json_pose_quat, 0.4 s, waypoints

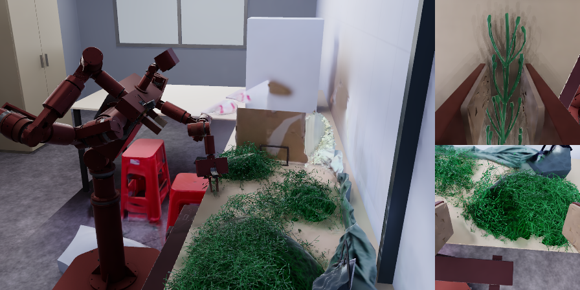R 255 -484 454, 76 -1 -65, 1 -100 3, 74. L 384 -52 21, 14 -35 -93, -93 -36 -1, 20. Camera 575 -1712 846, -10 93 -34, 99 11 0
{"right": {"position": [0.255, -0.484, 0.454], "rotation": [0.012, 0.907, 0.009, 0.421], "gripper": 0.074}, "left": {"position": [0.384, -0.052, 0.021], "rotation": [0.105, 0.810, -0.554, 0.159], "gripper": 0.020}}

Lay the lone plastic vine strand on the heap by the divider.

{"right": {"position": [0.256, -0.484, 0.456]}, "left": {"position": [0.384, -0.052, 0.033], "rotation": [0.105, 0.811, -0.554, 0.158], "gripper": 0.000}}
